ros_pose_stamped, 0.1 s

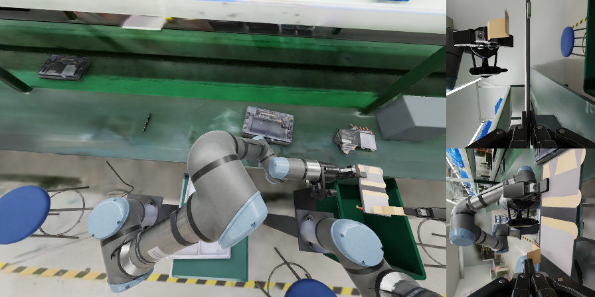R 98 -520 263, 3 95 -32, 0 -32 -95, 1. L 212 -458 203, 0 -100 -1, 0 1 -100, 6. Camera 59 36 752, 35 2 -93, 9 -100 1
right_pose: {position: {x: 0.0982, y: -0.5202, z: 0.2635}, orientation: {x: -0.811, y: 0.009, z: -0.015, w: 0.585}}
right_gripper: {position: 0.0015}
left_pose: {position: {x: 0.2123, y: -0.4580, z: 0.2031}, orientation: {x: -0.001, y: 0.709, z: -0.705, w: 0.002}}
left_gripper: {position: 0.0055}

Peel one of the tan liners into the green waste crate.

right_pose: {position: {x: 0.0968, y: -0.5960, z: 0.2694}, orientation: {x: -0.817, y: 0.008, z: -0.016, w: 0.576}}
right_gripper: {position: 0.0000}
left_gripper: {position: 0.0000}
